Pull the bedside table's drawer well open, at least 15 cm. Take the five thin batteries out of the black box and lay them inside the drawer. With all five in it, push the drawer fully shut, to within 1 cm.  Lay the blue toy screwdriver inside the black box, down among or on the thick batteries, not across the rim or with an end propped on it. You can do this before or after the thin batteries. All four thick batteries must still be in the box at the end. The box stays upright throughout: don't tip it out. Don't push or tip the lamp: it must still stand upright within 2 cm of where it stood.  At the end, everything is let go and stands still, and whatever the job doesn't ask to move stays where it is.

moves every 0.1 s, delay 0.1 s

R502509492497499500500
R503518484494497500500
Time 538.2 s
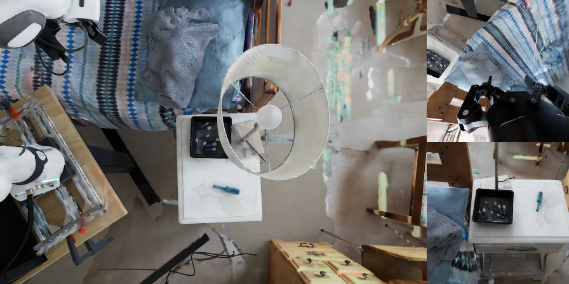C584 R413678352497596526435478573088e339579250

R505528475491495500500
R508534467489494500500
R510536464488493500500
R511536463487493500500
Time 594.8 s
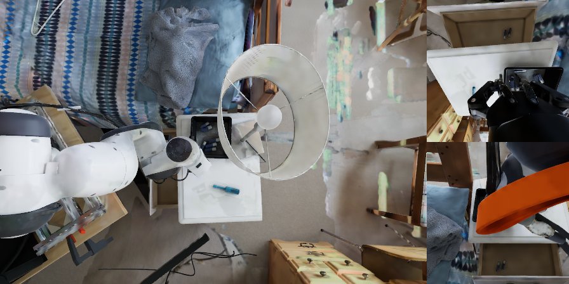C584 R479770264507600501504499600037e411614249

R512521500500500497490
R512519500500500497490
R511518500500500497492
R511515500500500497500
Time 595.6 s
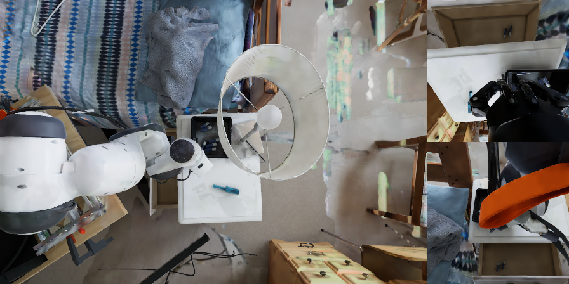C584 R480777264507600501504498600027e414619249

R510512500499500497500
R510510500499500497500
R509508500499500496500
R509507500500500497500
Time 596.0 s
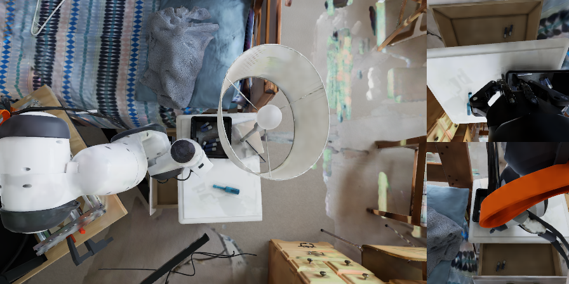C584 R481778264507600501504499600027e415621249

R508507500500500497500
R506507500
R505506500
R503504500
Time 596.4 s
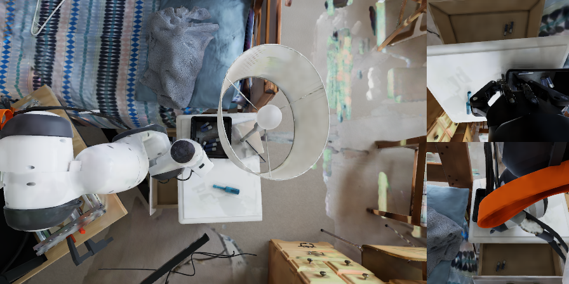C584 R482779264509600501504498600027e416622250

hold
hold
R500498499
R499498499
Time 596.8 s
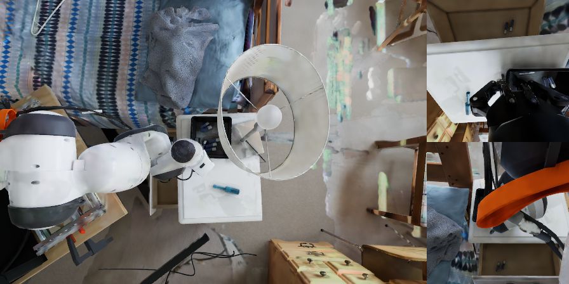C584 R483781264510600501504499600027e417623250

R498498500
R498498500
R498498500
R498498500
R498498500
R498498500
R499498500
R500498501
R501498502500500500510
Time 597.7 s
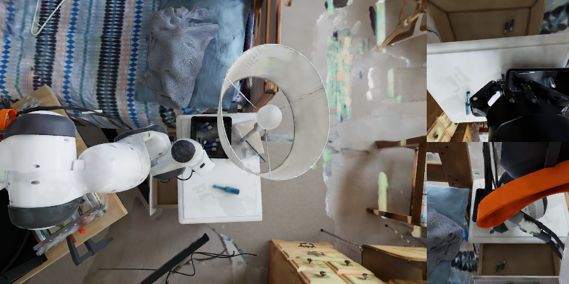C584 R483781264510600501504499600027e417623250

R503499503500500500510
R505499505500500500519
R507500507500500500510
R509500508500500500520
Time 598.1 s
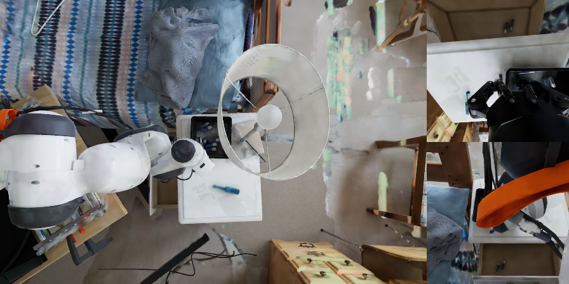C584 R484780264510599501504499600042e417623250

R509502509500500500511
R509504509500500501520
R509506509500500501513
R507507507500500502510
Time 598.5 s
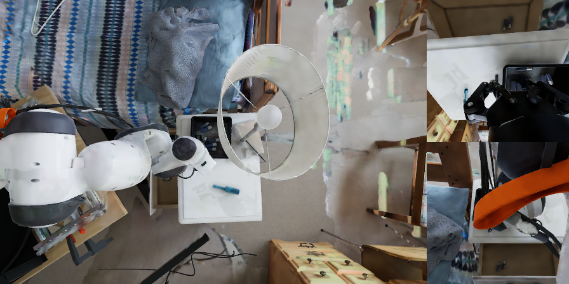C584 R486779266512599501504498600065e417623251

R505508506
R503508504
R502507504
R501501503
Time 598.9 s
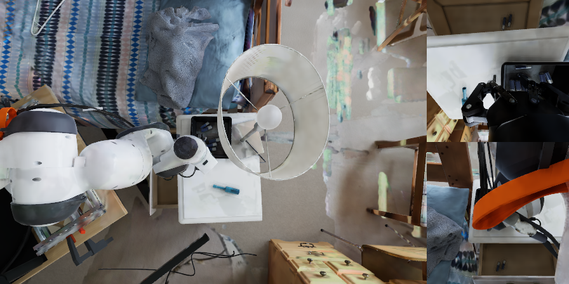C584 R487780267512599501504498600068e417624251

R499494502
R499482501
R497471500
R495460499500501501508
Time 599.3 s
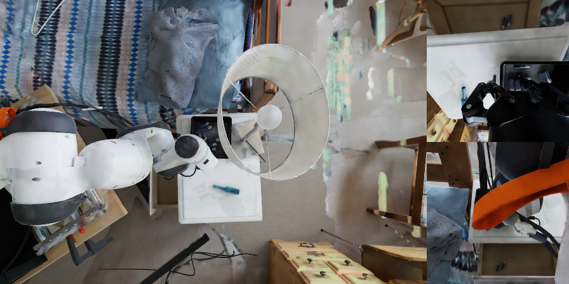C584 R487779267511599501503499600068e416623251

R491454499500501502508
R487461498500501502507
R485469499
R481480506500501503500
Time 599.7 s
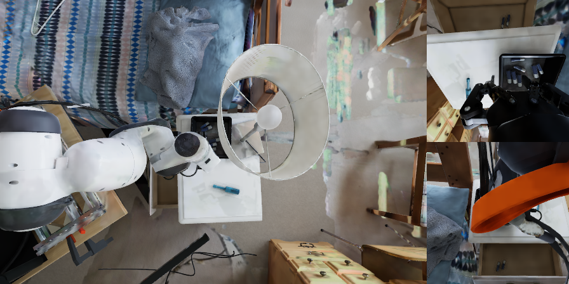C584 R489769267512599500504499600076e413617251

R478487514499501503500
R480491513500501503500
R481492515499501503478
R483492513498501503478
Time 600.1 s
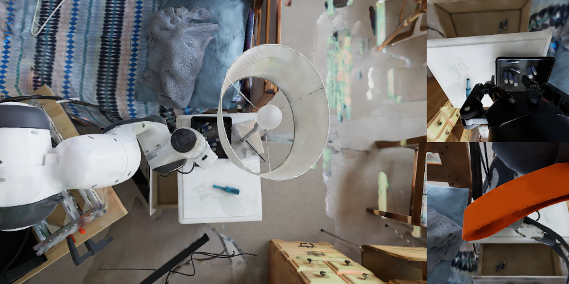C584 R486766271511599500504499600074e410613252

R484491512498501503481
R486491509498501502490
R487491506498501502500
R487492504497501502500
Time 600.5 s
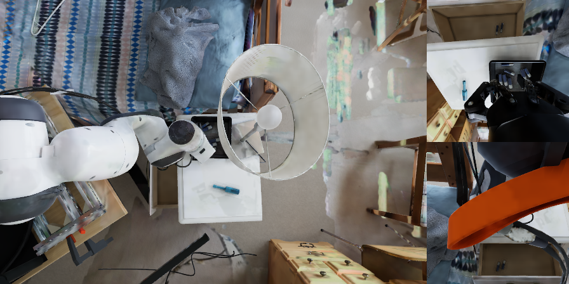C584 R484765276510600500504500600054e410612255

R487492503497501502500
R487492504497501502500
R488492503
R490493500
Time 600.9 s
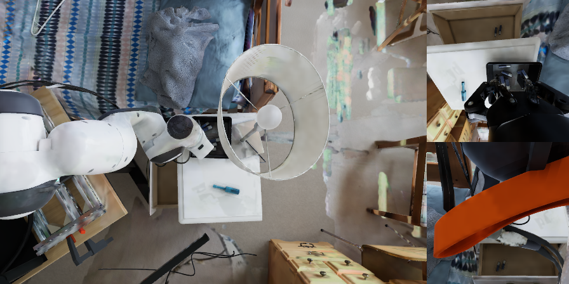C584 R482765278509600498505501600054e409611257

R491493497
R492494495
R492494495
R492494495
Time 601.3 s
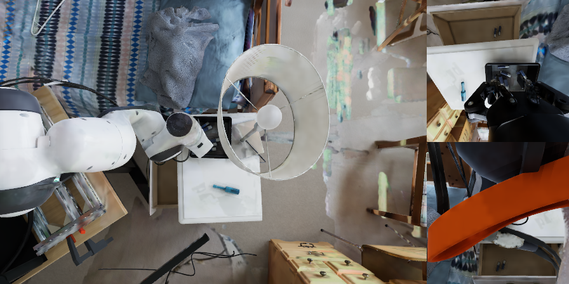C584 R482764278509600498505502600054e409611258

R494494497
R495495499
R497497500
hold
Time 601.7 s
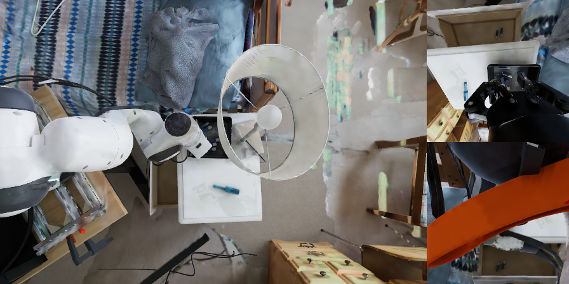C584 R480763277508600496505503600054e407609258

hold
R501502500
R501502500
R502502501
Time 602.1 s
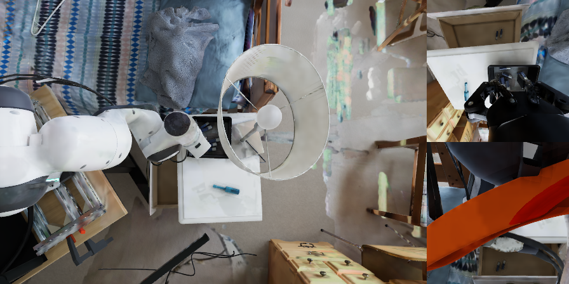C584 R480762277508600496505503600054e407609258

R502502501
R502502501
R502502501
R502502501
R502502501
R503503501501502499500
R505505502501505498500
R508507504502509496500
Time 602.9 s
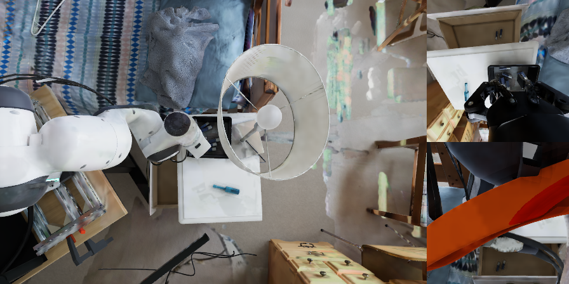C584 R480762277508600497507503600054e407609259

R510510506502513495500
R513512508503517493500
R515514508503519492500
R517523507503518492500
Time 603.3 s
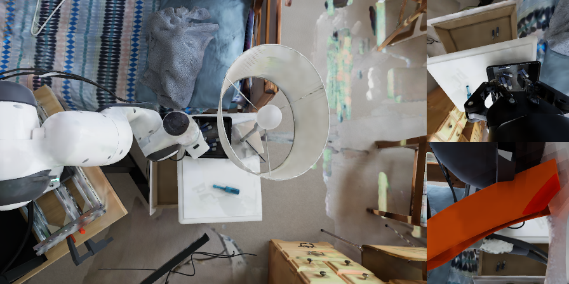C584 R481764278511599496519502598054e408610261

R517530506503515493500
R516530505502511495500
R515531503502507496500
R515528502502504497500
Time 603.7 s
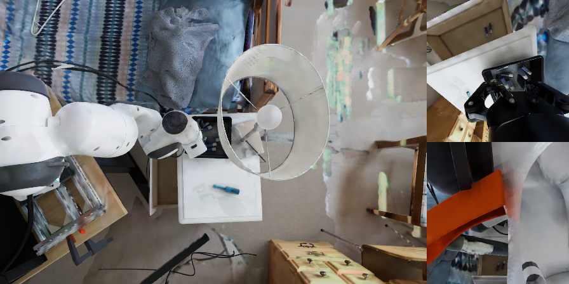C584 R483771279514599496532499595054e411615266

R514525501501503497500
R512521501501502497500
R511518502501502497500
R510516503502501497500
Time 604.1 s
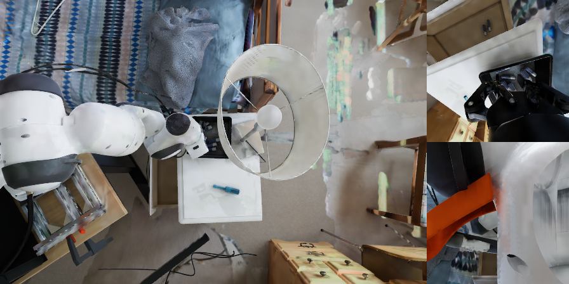C584 R485776279515599495533499594054e414620267

R509513503502501497500
R509512502502501498500
R508513502
R508513502501502498500
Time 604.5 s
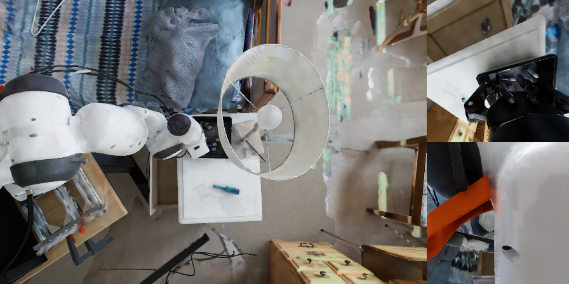C584 R485779279515599496533499594054e415623268

R507511502501502498500
R507509502501501498500
R506507502501501498500
R505506502
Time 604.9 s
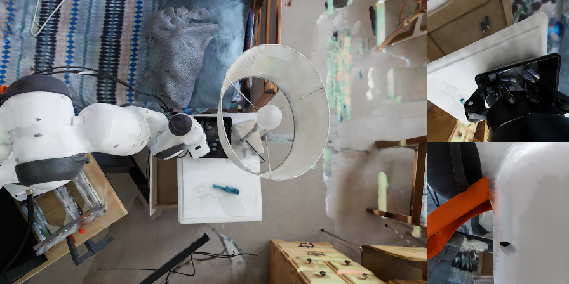C584 R486780279515599496533499594054e416624268

R505505502
R505505502502501498500
R505504501
R503504501
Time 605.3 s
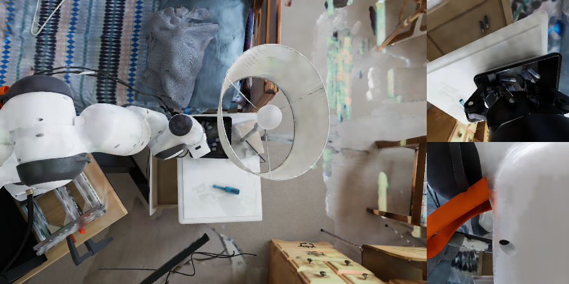C584 R487781279516599496534498594054e416625268

R502502500
hold
hold
hold
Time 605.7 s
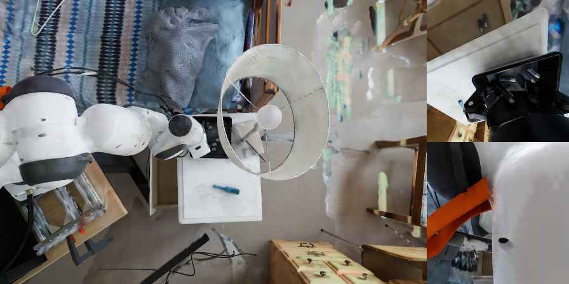C584 R487781279517599497534497594054e416626268

hold
hold
R499501500500500500460
R499501501500500500460
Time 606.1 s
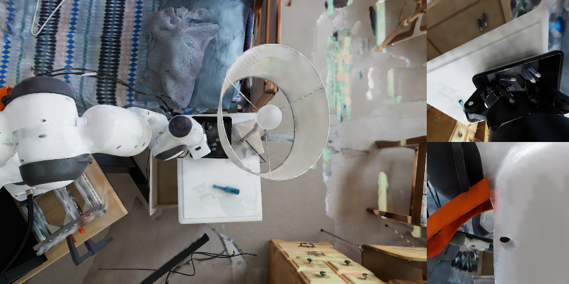C584 R488781279517598497535497594053e417626268

R498501500500500500460
R497502496499500501460
R497502496499500501460
R497502496499500501460
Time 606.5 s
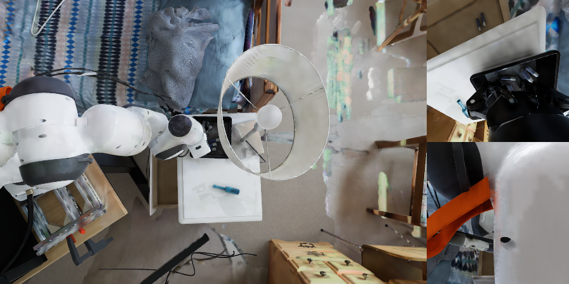C584 R488781280518598498535496594044e417626268

R497502496
R497502496
R497502496
R497502496
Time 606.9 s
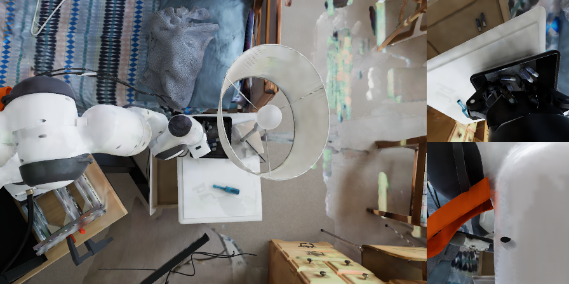C584 R488781280518598498535496594044e416624268

R497502496
R497502496
R497502496
R497502496
R497502496
R497502496
R497502496
R497502496
R497502496
R497502496
R497502496
R497502496
R497502496
R495491497
R493480497
R488460497
R483439498
R469438496499500502490
R455444493499499504490
R444456491500499505490
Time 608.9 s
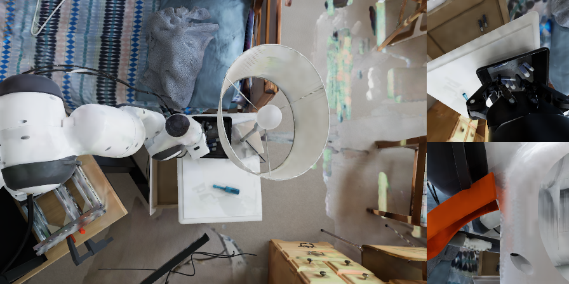C584 R487772279518598497535496594044e413618266

R440475488500499505490
R441489486500499505490
R445499485501499504490
R461498490
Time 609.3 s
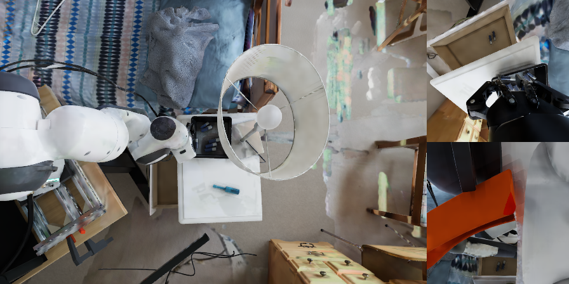C584 R472769275513599497536499593044e408610264

R466502489
R468506488501499501490
R465513486
R473510490
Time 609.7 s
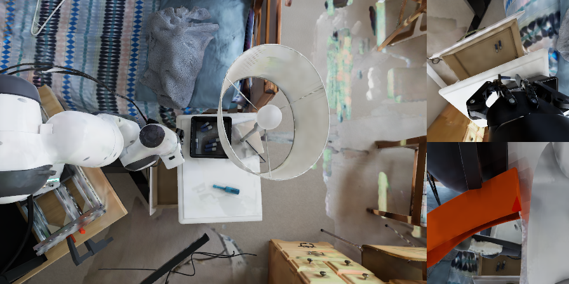C584 R460773270509600497537499593044e408611263

R475515489501498501490
R475519489501497501490
R474523486502497501490
R480517489502497500490
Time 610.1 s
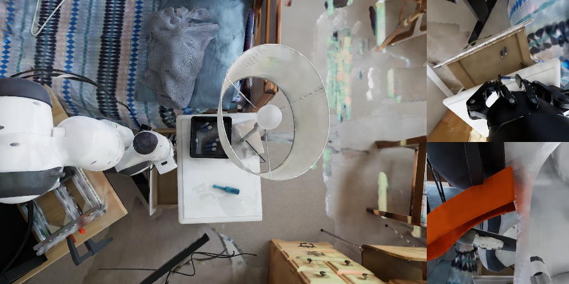C584 R452781266506600498537500593044e411615263

R483521488501497501490
R486525487501497501490
R487531486501497501490
R494524490501497500490
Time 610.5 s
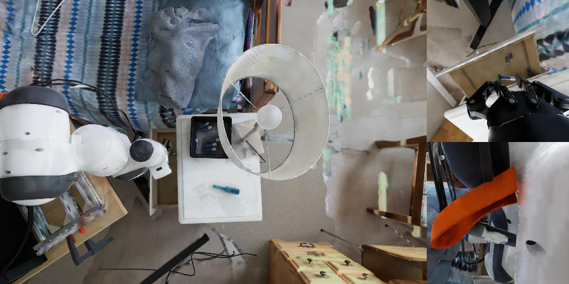C584 R445789262503600499538500593044e416622261

R499529489501497500490
R504533490501497500490
R506538489501496500490
R507530493501496500490
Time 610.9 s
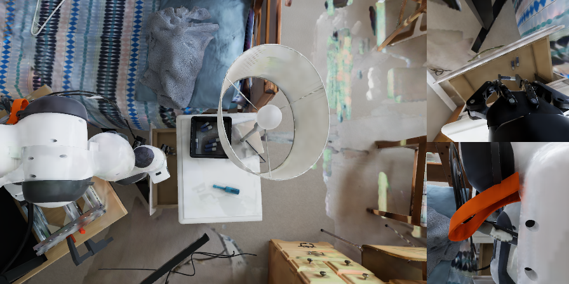C584 R442799258500600499538501593044e420631259

R507534496502497499490
R508537499502497499490
R508538501502497499490
R509533502502497499490
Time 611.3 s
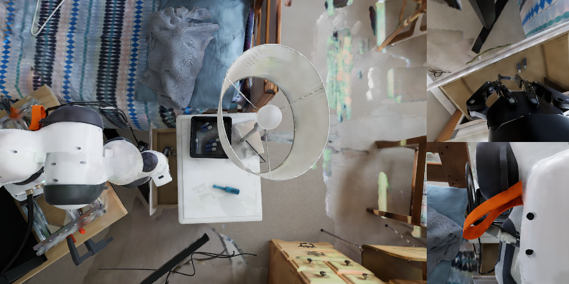C584 R441809255499600499538501593044e423641257

R510529503502497498490
R510524504502497497490
R510520505501497497490
R510516505501497498490
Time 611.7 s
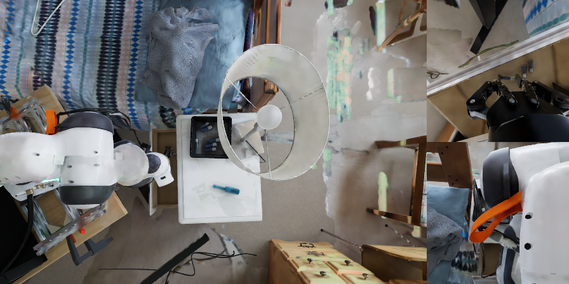C584 R441819255498600500537501593044e425651256

R510512505501497498490
R511509504501498498490
R510507504501498498490
R509506504501498498490
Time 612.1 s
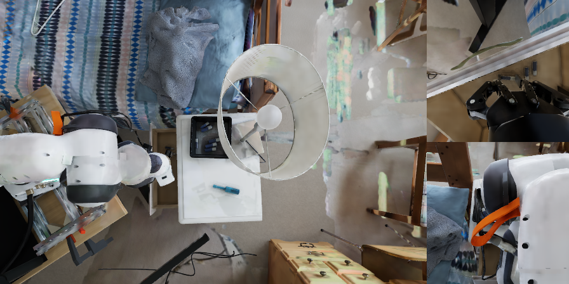C584 R441824255499600500537501593044e425656256

R508506504
R508504504
R509501504
R509499504
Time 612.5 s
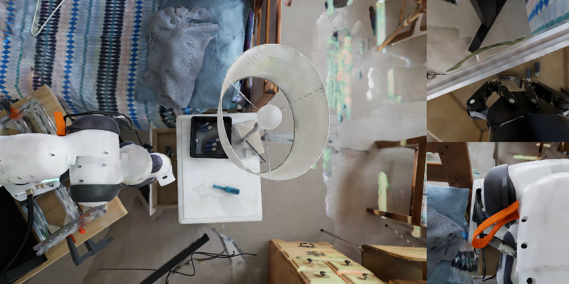C584 R441826255498600500536501593044e425658256

R509497504
R509495504
R508495503501499498514
R508495503501499498509
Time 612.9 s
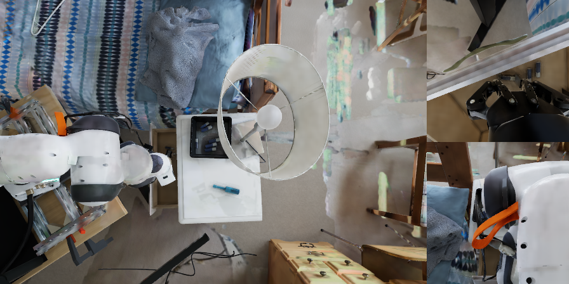C584 R442827255499600500536501593044e426659256

R506495503501499498509
R504495501
R502496501
R501496500
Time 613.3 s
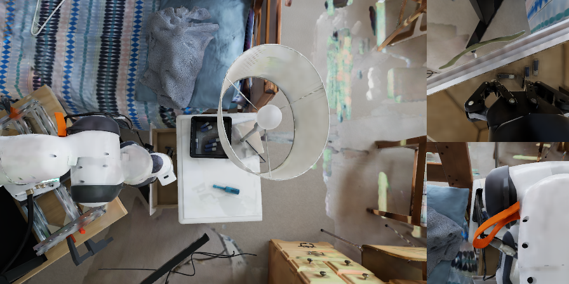C584 R443827256501600501535499594053e426659256

R500496500
R499497500
R498497500
R498497500
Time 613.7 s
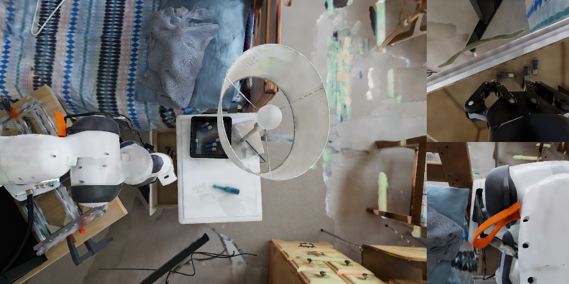C584 R444826256501600501535499594053e426659256

R497498500
R497498500
R498499500
R498499500
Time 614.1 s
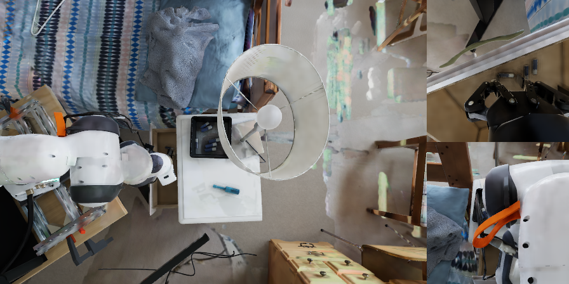C584 R444826256501600501535499594053e426659256

hold
hold
hold
hold
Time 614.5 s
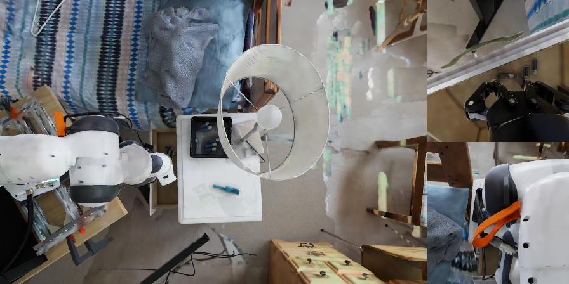C584 R443826256501600501535499594053e425657256

R501490500
R501478500
R501459503499497500500
R501442507499496500500
R501429510498494499500
R499421512498493500500
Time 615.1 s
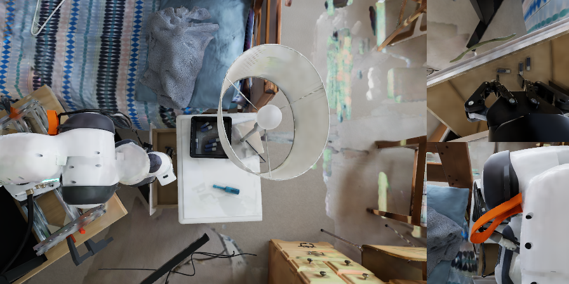C584 R445816257502600501534498594053e424649256

R500418513497491500500
R503418512496491500500
R512421514496490500500
R521425515496490500500
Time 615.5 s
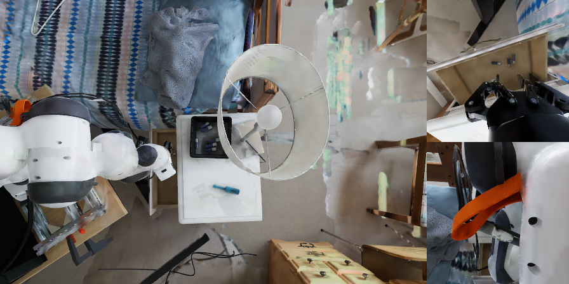C584 R448795263504600501527498596053e419628259

R533434518496490500500
R542441520497490499500
R549449522497490499500
R557456521497490498500
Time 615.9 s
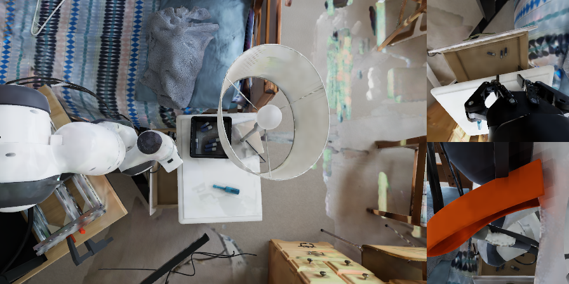C584 R457775270506600499518500598053e409612259

R553470515497491499500
R545482510497493499500
R535493506498495499500e505506502
R528498504498497500500
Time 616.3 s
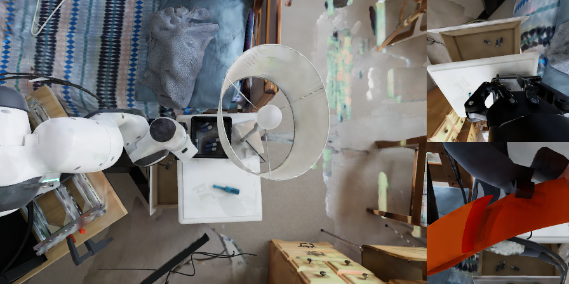C584 R470764275508600498509501600053e405606258

R523501504
R521502505499498500500
R520503506
R519504505
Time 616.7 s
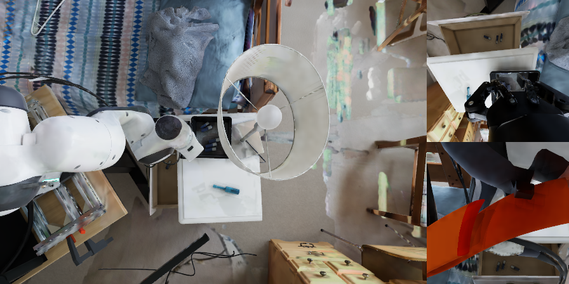C584 R474762276508600498506502600053e405606258

R519505505499499500500
R520505504
R517506503
R515507503
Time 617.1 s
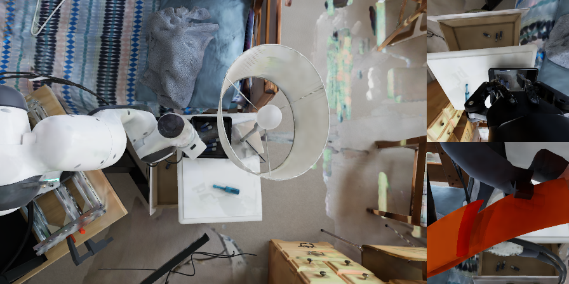C584 R477761277509600498505502600053e405607259

R512508502
R511508502
R511508502
R511507502
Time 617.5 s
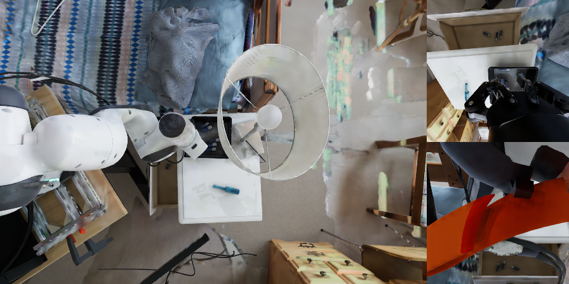C584 R478761277509600497505502600053e406607259

R510507502
R507505501
R504503501
hold
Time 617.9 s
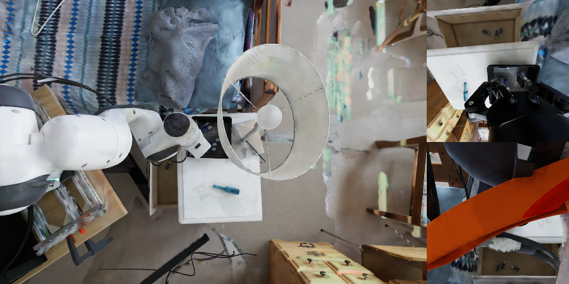C584 R480763277509600497505502600053e407609259

hold
R499498500
R498498500
R498498500
R498498500
R498498499
R498498499
R498498499
R498498499
R499505498
R500512498
R501525497499500501500
R502534497
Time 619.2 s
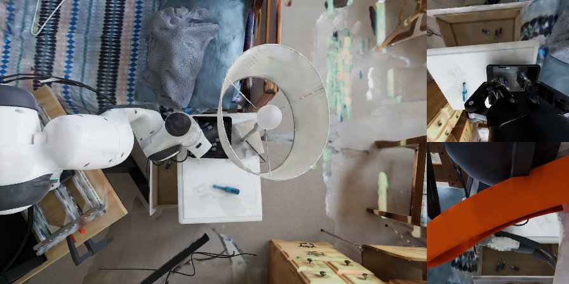C584 R480764278508600497505503600053e408610259

R505534498
R509534500
R511531501
R512527501
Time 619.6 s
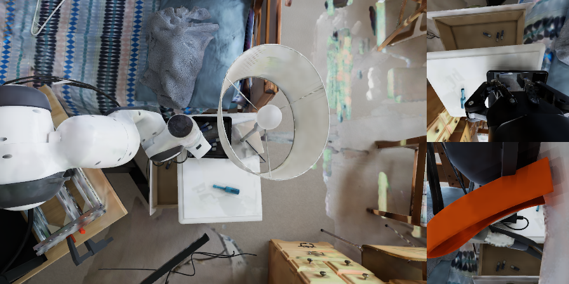C584 R478771277505600496505504600053e411615260

R512524501501500497500
R511521501501500497500
R511520501501500497500
R510517501501500497500
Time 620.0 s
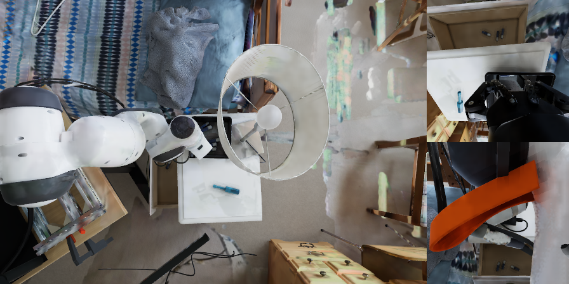C584 R479777276505600496505504600053e414619261

R509517501501500497500
R509517501501500497500
R508517501501500497500
R508514501501500497500
